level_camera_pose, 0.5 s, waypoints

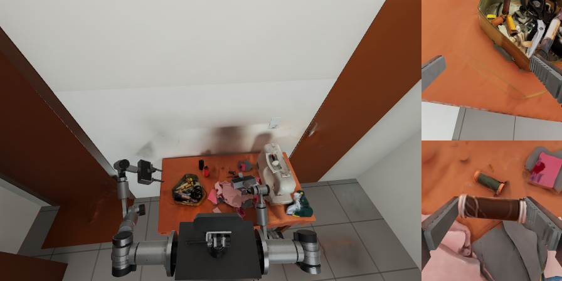R 206 1179 648, -17 71 69, 97 0 25, 58. L -343 1122 617, 66 73 18, 27 0 -96, 79. Camera 1274, 1 76 65, 100 -1 0
R551795412483571569597500525058 L414780404566573518527500404079

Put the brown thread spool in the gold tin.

R505787410456562565585505552043 L414780404566573518527500404080
